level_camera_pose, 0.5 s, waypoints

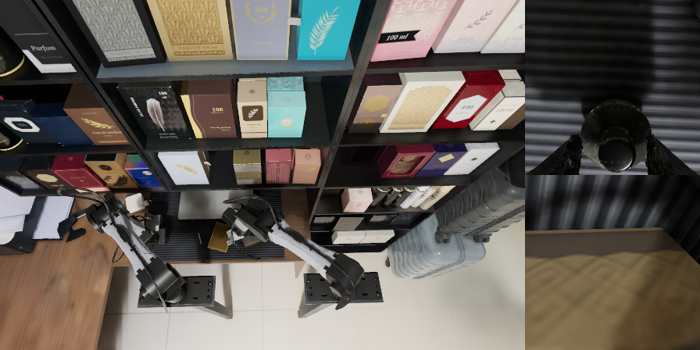R -76 1306 412, 12 96 24, -38 -18 91, 30. L -483 1284 385, -1 94 33, 100 -1 6, 43. Camera 1339, -2 88 47, 100 2 0
R481826353512596524462482591030 L379821346499594533600499506043

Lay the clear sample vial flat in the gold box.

R481814353513597518463487592032 L379821346499594533600499506042
